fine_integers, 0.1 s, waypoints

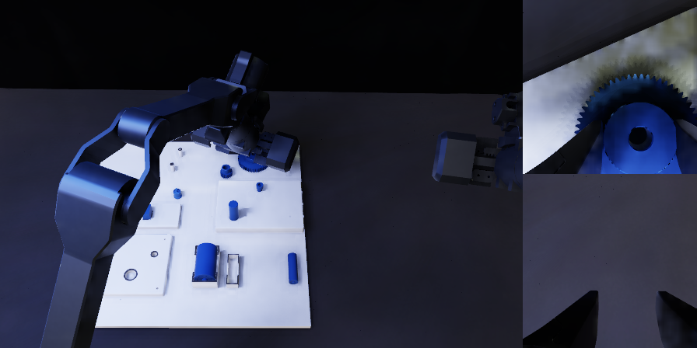R 332 -301 212, 69 -11 -71, -16 -99 0, 28. L 517 37 31, 43 -18 -88, -38 -92 0, 30. Camera -117 2 705, 65 2 -76, 2 -100 0
33156,-30099,21157,28417,-2274,11635,2751,51725,3683,3069,29029,-5731,7176,3002

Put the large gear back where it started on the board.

33145,-30142,21168,28394,-2357,11640,2762,51727,3682,3061,29045,-5713,7188,4656
